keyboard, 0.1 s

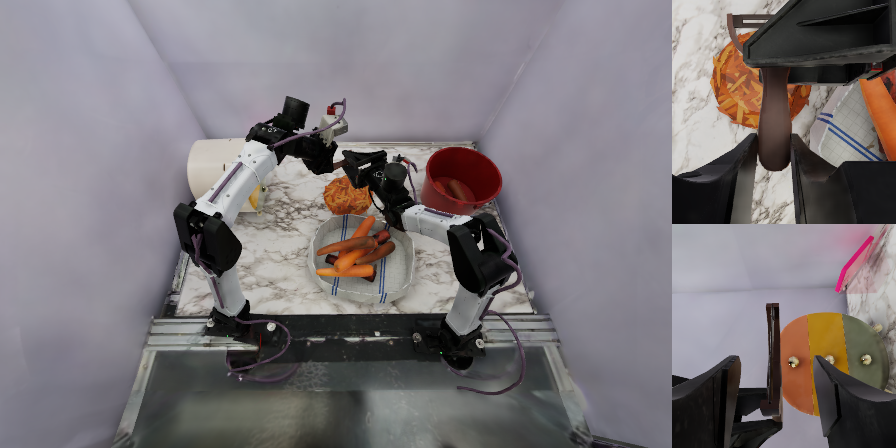R 39 612 571, -47 2 88, 1 100 -2, 55. L -17 598 537, 69 62 36, 47 -2 -88, 24. Camera 853, 0 87 49, 100 0 0

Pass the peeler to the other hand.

R> x5 L> x24
